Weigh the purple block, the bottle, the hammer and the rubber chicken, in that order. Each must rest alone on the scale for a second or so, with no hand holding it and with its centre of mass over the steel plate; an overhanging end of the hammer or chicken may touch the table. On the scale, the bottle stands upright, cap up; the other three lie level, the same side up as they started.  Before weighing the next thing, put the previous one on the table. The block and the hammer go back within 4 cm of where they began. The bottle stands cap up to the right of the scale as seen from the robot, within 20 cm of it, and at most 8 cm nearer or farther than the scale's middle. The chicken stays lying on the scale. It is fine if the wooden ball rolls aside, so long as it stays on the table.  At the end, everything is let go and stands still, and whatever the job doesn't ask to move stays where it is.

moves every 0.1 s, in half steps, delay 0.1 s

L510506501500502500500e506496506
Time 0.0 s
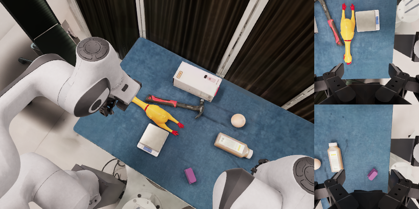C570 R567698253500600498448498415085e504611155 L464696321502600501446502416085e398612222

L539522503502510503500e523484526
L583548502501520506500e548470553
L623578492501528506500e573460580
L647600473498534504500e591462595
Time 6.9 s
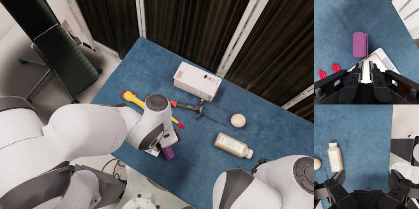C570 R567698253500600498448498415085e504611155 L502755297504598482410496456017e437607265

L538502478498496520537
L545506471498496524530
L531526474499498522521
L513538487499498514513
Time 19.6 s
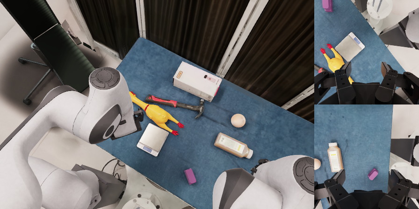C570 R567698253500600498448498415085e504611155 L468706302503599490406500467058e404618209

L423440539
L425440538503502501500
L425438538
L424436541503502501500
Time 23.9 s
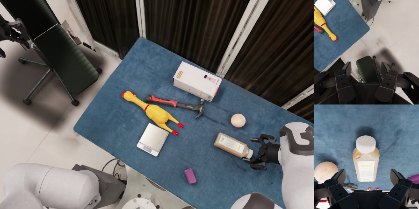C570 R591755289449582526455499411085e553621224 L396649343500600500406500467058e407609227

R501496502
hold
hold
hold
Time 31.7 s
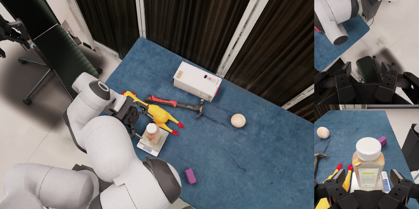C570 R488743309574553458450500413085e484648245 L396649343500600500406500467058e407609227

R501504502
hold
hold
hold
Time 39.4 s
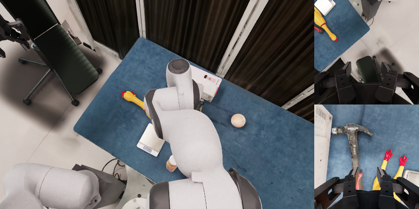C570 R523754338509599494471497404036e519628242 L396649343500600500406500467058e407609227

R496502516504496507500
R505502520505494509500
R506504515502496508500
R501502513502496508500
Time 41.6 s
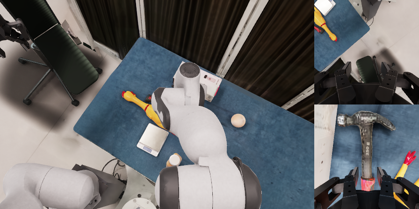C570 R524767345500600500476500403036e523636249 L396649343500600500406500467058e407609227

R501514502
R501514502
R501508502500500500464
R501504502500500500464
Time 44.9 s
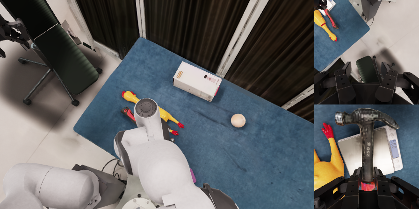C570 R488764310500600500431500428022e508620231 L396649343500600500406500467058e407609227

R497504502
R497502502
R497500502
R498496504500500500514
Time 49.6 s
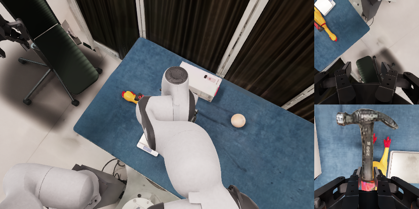C570 R513748332500600500459500409022e516621233 L396649343500600500406500467058e407609227

R545512541498486501490
R541524538500486500490
R538532533501488502490
R525542527501488502490
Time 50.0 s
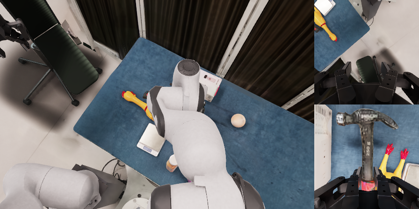C570 R523754340500600499469499405022e519627241 L396649343500600500406500467058e407609227

R518542519501488502490
R510528513502492499490
R502520508
R501516506
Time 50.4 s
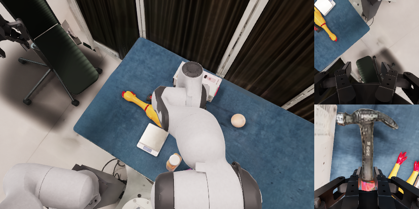C570 R526762342500600499475499403022e521633246 L396649343500600500406500467058e407609227

R502520503
R503516505
R502504503
R502502503
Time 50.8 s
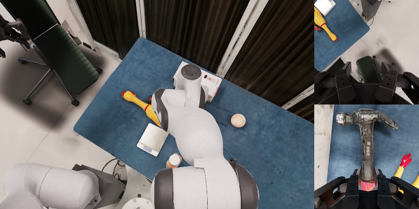C570 R526766343500600499475499403022e520635248 L396649343500600500406500467058e407609227

R502506503
R502510503
R502506503
R502500503
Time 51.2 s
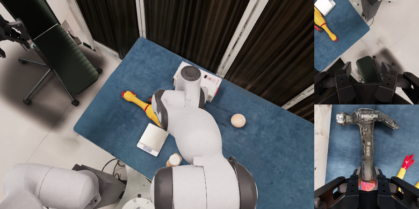C570 R526768343500600499475499403022e520636249 L396649343500600500406500467058e407609227

R502502503
R502502503
R502502503500498500514
R502500503500498500514
R502500503500498500514
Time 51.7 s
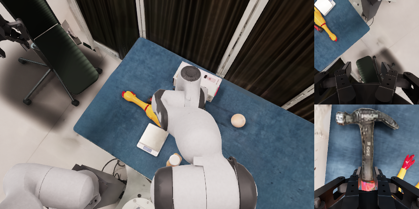C570 R526769343500600499475499403025e520636249 L396649343500600500406500467058e407609227

R501498502501500502508
hold
hold
hold
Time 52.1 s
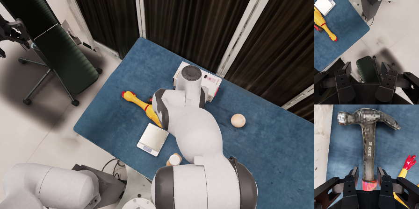C570 R526769343500600500476500403036e521636248 L396649343500600500406500467058e407609227

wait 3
R497470502
R491442505
R468436512499506498500
R448456519499512498500
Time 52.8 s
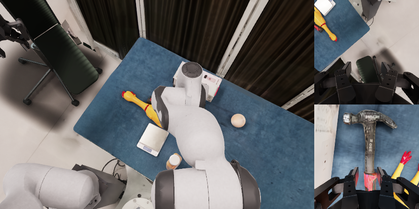C570 R524761344499600500475500403036e520634247 L396649343500600500406500467058e407609227

R438484525499512498500
R446490527499514498500
R451492527497514499500
R446494527497512499500
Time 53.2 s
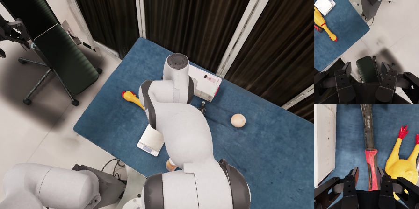C570 R512756349500600500466500406036e515634246 L396649343500600500406500467058e407609227

R442496523499514498500
R443494522499514498500
R441494514500514500506
R440494512500514500506
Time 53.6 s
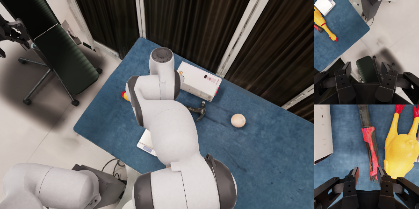C570 R499755353500600500456500410037e510637248 L396649343500600500406500467058e407609227

R440496501499512498500
R439494495499512498500
R446494488500512500500
R460496484500512500500
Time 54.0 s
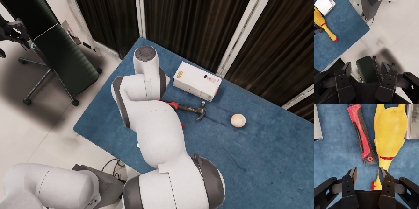C570 R486753353500600500448500414042e505638248 L396649343500600500406500467058e407609227

R472496484499510498500
R486498492
R486498492500504500500
R488498488
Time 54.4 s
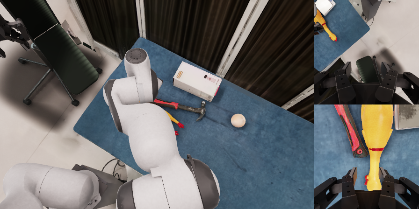C570 R480753351500600500444500417042e502637246 L396649343500600500406500467058e407609227

R483498487500504500500
R484498489
R489500493500504500500
R491498493
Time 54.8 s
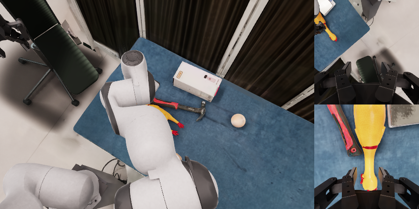C570 R477753348500600500441500419042e501636245 L396649343500600500406500467058e407609227

R489498493500504500500
R489500493
R495500496
hold
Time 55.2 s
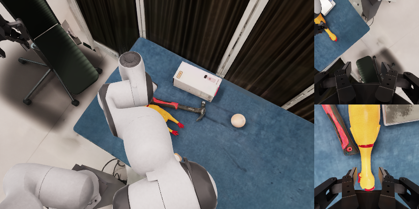C570 R475752347500600500440499420042e500635244 L396649343500600500406500467058e407609227

hold
hold
hold
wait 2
R500522504
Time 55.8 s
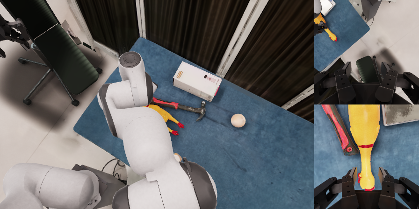C570 R475752347500600500440500420042e500636245 L396649343500600500406500467058e407609227

R501542509
R501554509
R500542507
R499526505
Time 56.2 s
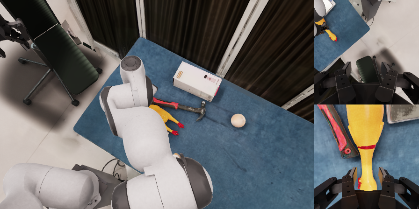C570 R475761348500600500440500420042e499640247 L396649343500600500406500467058e407609227

R499520505
R499522503
R499518503
R499514503
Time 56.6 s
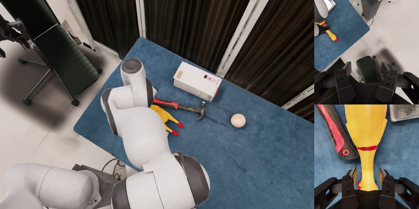C570 R475765348500600500440500420042e498642249 L396649343500600500406500467058e407609227

R499514503
R498516501
R498514501
R497506502500500500460
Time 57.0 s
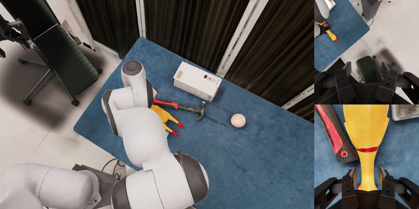C570 R476768348500600500440500420042e498644249 L396649343500600500406500467058e407609227

R498502504500500500460
R499502503500500500461
R500504500500500500470
R500504500500500500477
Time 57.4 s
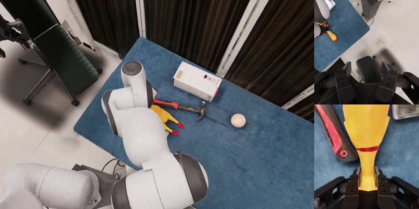C570 R475768348500600500440500420023e498644249 L396649343500600500406500467058e407609227

R500502500500500500477
R500502500500500500477
hold
R500472496
R499442491500498500490
R498430466500488500490
R499444443499478498490
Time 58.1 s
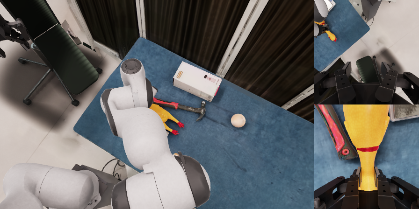C570 R475762347500600500441500419023e498640247 L396649343500600500406500467058e407609227

R499478428500478500490
R499490436500482500490
R502494436500482500490
R500494437500480500490
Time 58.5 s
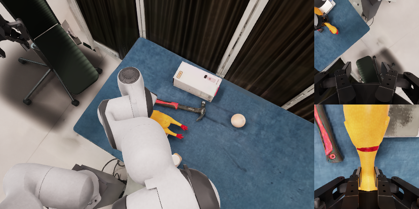C570 R475757334500600499454499411023e500629239 L396649343500600500406500467058e407609227

R499496436503482501490
R501496434503482501490
R500500437500480500490
R500504437500482500490
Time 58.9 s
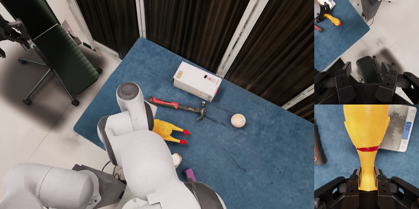C570 R474757320500600499468500405023e502623232 L396649343500600500406500467058e407609227

R499516452500490500490
R501524458503496501490
R499522479
R500516496
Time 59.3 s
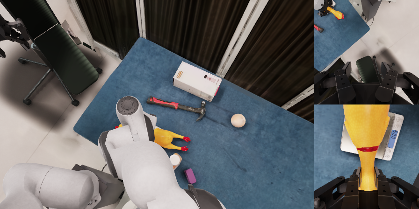C570 R474761310500600500474500403023e502621229 L396649343500600500406500467058e407609227

R499508503
R499506503
hold
R500502500
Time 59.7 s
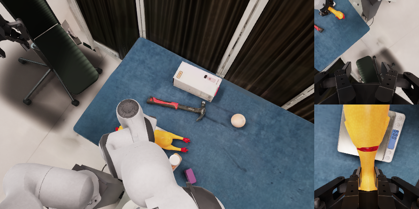C570 R474764310500600500474500403023e502622230 L396649343500600500406500467058e407609227

R500498500500500500519
R500498500500500500519
R500490500500500500519
R500482500500500500512
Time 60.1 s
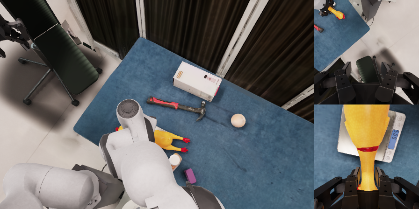C570 R474764310500600500474500403034e502621230 L396649343500600500406500467058e407609227

R500460500
R502446499
R503434498
R504434495
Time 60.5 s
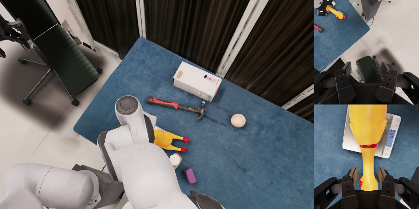C570 R474755311500600500474500403042e504618226 L396649343500600500406500467058e407609227

R502424496
R502414496
R501404497
R503406498
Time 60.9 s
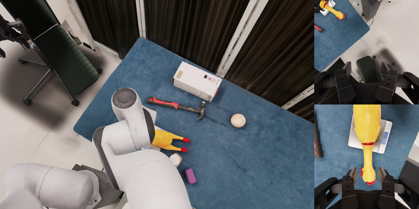C570 R474738310500600500474500403042e508612217 L396649343500600500406500467058e407609227

R502408499
R503408498
R501446497
R502486496
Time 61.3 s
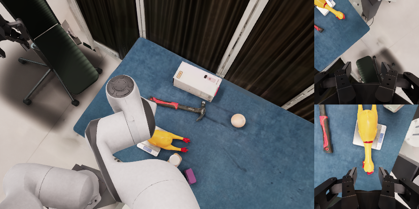C570 R474719310500600500474500403042e512608209 L396649343500600500406500467058e407609227

R502512499
R501504502
R500494500
hold
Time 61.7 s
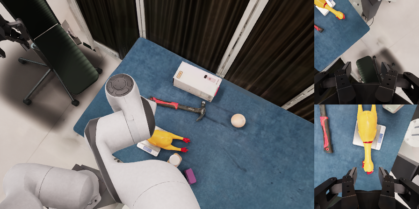C570 R474719310500600500474500403042e512608208 L396649343500600500406500467058e407609227

hold
hold
hold
hold
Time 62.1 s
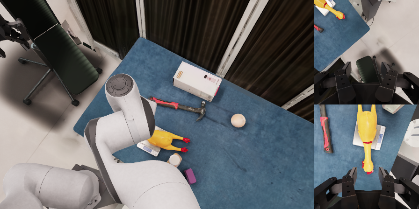C570 R474719310500600500474500403042e512608208 L396649343500600500406500467058e407609227

hold
hold
hold
hold
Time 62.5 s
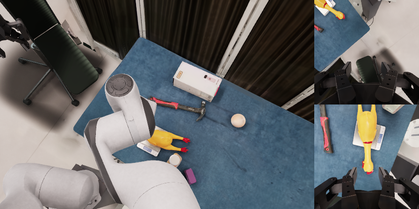C570 R474719310500600500474500403042e512608208 L396649343500600500406500467058e407609227

hold
hold
hold
hold
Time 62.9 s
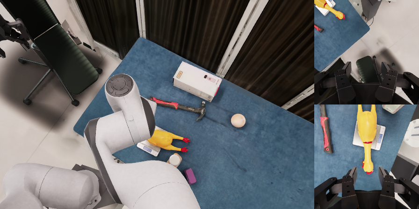C570 R474719310500600500474500403042e512608208 L396649343500600500406500467058e407609227

done
